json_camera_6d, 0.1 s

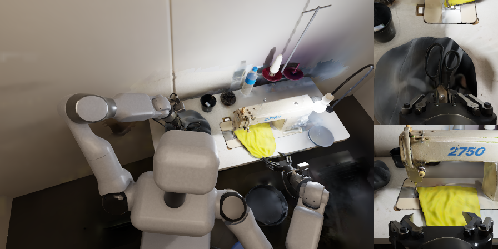R 429 155 1100, -24 -40 88, 96 -23 15, 88. L -14 31 1197, 36 37 85, 25 84 -48, 21. Camera 1943, 3 -50 -87
{"right": {"position": [0.429, 0.155, 1.100], "rotation": [-0.143, -0.887, -0.440, 0.960, -0.232, 0.155], "gripper": 0.088}, "left": {"position": [-0.014, 0.031, 1.197], "rotation": [0.897, -0.387, -0.214, 0.250, 0.843, -0.476], "gripper": 0.021}}

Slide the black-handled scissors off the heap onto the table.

{"right": {"position": [0.429, 0.155, 1.100], "rotation": [-0.143, -0.887, -0.440, 0.960, -0.232, 0.155], "gripper": 0.088}, "left": {"position": [-0.022, 0.022, 1.201], "rotation": [0.878, -0.438, -0.196, 0.309, 0.829, -0.466], "gripper": 0.008}}
